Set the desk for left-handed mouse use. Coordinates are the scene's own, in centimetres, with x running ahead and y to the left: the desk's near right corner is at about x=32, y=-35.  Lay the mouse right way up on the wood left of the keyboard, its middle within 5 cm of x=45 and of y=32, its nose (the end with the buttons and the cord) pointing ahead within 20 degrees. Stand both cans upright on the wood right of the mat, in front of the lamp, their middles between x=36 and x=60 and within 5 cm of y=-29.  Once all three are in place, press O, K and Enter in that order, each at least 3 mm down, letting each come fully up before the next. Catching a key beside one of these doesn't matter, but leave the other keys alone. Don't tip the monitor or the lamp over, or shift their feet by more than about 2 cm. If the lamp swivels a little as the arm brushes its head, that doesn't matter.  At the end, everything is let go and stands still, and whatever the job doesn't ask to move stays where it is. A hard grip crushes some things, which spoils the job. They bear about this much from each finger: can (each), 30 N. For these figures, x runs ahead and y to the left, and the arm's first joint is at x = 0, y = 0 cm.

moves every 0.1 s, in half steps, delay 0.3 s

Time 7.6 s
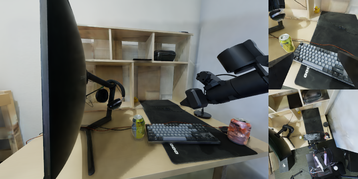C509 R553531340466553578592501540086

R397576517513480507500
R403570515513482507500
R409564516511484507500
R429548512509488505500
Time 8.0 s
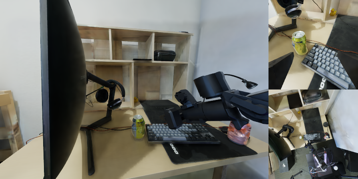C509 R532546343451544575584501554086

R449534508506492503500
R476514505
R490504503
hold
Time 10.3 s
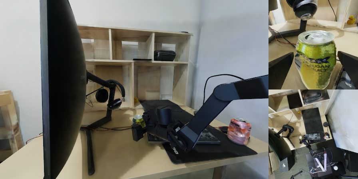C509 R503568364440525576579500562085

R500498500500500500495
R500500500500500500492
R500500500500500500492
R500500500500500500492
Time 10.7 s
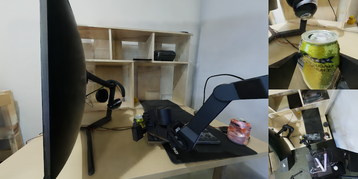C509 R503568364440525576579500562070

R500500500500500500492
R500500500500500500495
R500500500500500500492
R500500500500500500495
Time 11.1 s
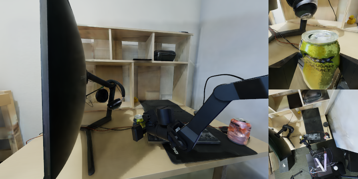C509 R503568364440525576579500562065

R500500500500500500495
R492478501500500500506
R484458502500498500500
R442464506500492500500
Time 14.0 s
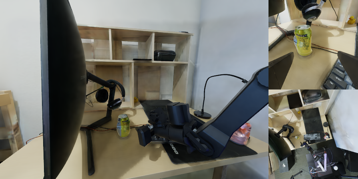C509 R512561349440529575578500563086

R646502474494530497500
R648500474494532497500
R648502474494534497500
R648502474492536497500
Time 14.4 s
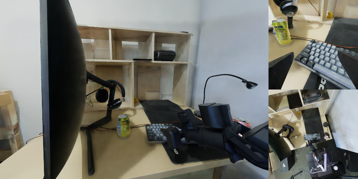C509 R541560344455533583588500548086

R648500474492540499500
R646500474494542499500
R646500474494544499500
R648498474492546499500
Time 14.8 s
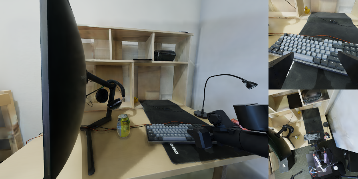C509 R571560339477538589597500525086

R650498471492548501500
R638498475494544501500
R626498476496542500500
R593498484496530500500
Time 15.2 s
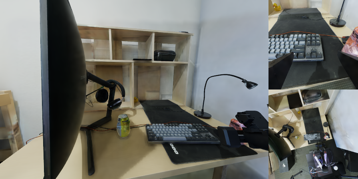C509 R596560335502542591600500498086

R567498487496522500500
R532500495498510500500
R510500499
hold
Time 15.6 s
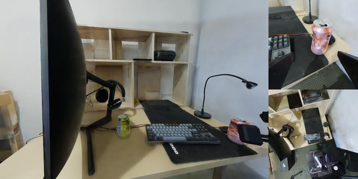C509 R622560330528546584595500469086

hold
hold
hold
R508504515504500498500
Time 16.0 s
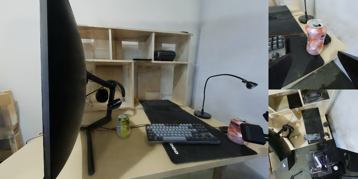C509 R624560330530547583594500466086

R513508531510500497500
R524512554515502494500
R530518567517502494500
R530518567515500494500
R525518562513500494500
R520518550510500495500
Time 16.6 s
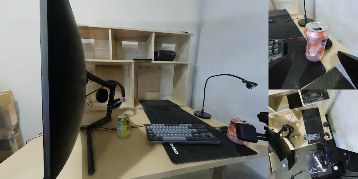C509 R627562337531540586594500466086

R517514540510500497500
R508508521
R503504508
hold
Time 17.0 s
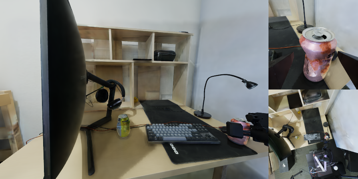C509 R632566349533531589594500466086

hold
hold
R500500500500500500495
R500500498500500500495
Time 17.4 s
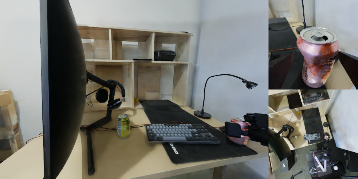C509 R633566351533530590594500466086

R500500500500500500492
R500500500498500500492
R500498500500500498495
R500498500500500500492
R502500500500502500492
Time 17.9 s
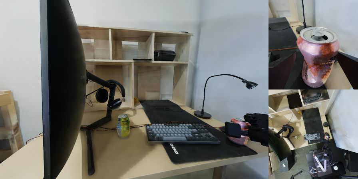C509 R633567351533530590594500466073

R500502500500500500492
R500500500500500500492
R498502500500500500495
R500502498500500500492
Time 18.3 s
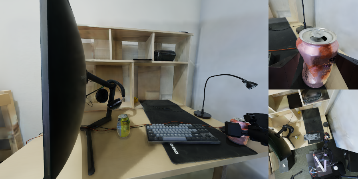C509 R633566351533530590594500465064

R500502498500500500495
R500500500498500500495
R500478500504500498506
R496456502510498495500
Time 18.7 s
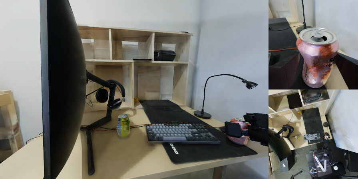C509 R633566351533529590594500465062

R502436518521500492500
R510424533529500489500
R527448565525500491500
R538476590517500494500
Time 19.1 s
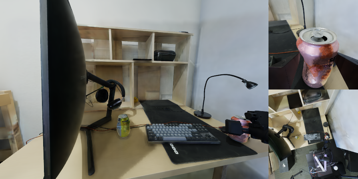C509 R633561351533526591594500466062

R542492606510500497500
R540494606
R540494608
R540494606
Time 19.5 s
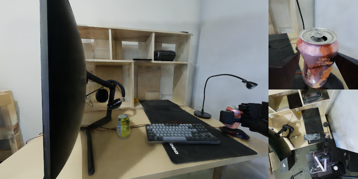C509 R638554366535510593594500465062

R535506595494500503500
R529522583487500506500
R517540548477500509500
R506552517471500511500
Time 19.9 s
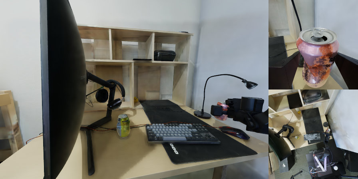C509 R646554387534510593594500465062

R502550500481500508500
R500538500490500503500
R500518502
R500504502
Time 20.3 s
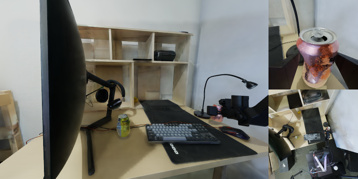C509 R649563395533527590594500466062

hold
hold
R500498500500500500524
R500500500500500500524
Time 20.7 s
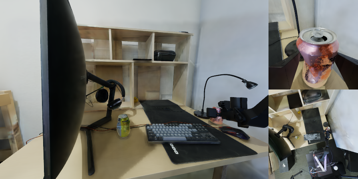C509 R649566395533530590594500466062

R500500500500500500515
hold
R492492479
R485486457
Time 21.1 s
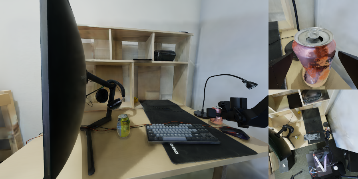C509 R649567395533530589594500466088

R478480426498500500500
R472474409496498498500
R496486388483496496500
R519496379471494493500
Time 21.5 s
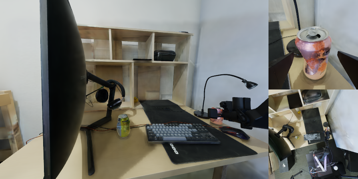C509 R647566391533530589594500466086

R536504373465494494500
R538506373463492496500
R539510381466490498500
R538508385466490500500
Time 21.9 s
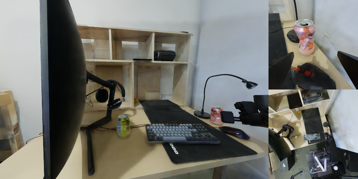C509 R646562369532538587594494468086

R519508434462480500500
R502508480460468502500
R486504522460456500500
R482504536462452500500
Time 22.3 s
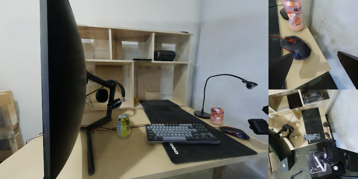C509 R655563344526560575597485478086

R479506543464450504500
R479506543466448506500
R478508539469450507500
R480504540475452509500
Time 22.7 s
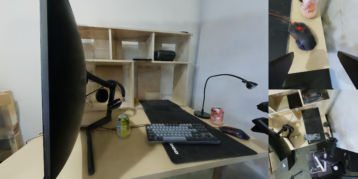C509 R653565347505579561598485512086

R485502532483462508500
R490502521489474507500
R495500511494488503500
R498498504
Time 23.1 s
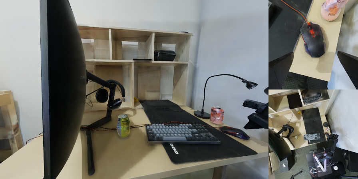C509 R649566355482589542589496546086

hold
hold
hold
R499516510500492498500
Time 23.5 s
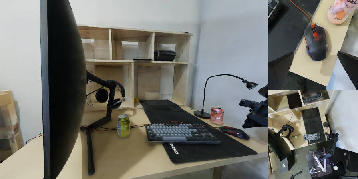C509 R648566357477590537585500553086

R496532519498484498500
R493548525496480496500
R491552529496480496500
R491550525498488498500
R488546519
R488540515
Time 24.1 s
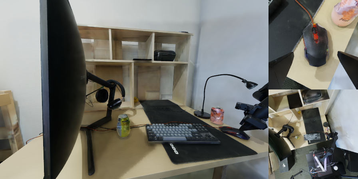C509 R647573360475591533579500561086

R487538513
R493524507
R498508502
hold
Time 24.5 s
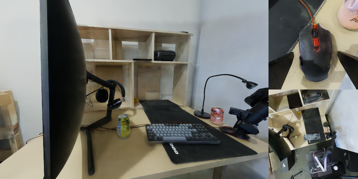C509 R645582364474591531577500564086

hold
hold
hold
R500500500500498500495
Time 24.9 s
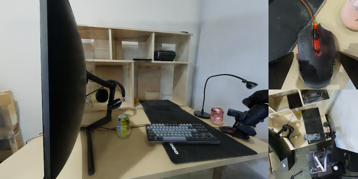C509 R644584365474591531577500564086

R500500500500498500495
R498500500500500500490
R500502498498500500490
R500500500500500500490
R500498502500500500490
R498502498500500500490
